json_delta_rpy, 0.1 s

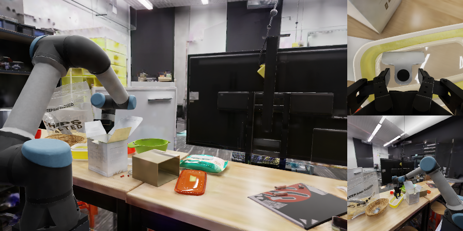R 547 302 48, -26 -8 -96, -31 95 0, 52. Camera -403 -569 396, 89 43 -12, 43 -90 2

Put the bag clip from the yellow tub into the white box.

{"arm": {"grip": 0.56}}
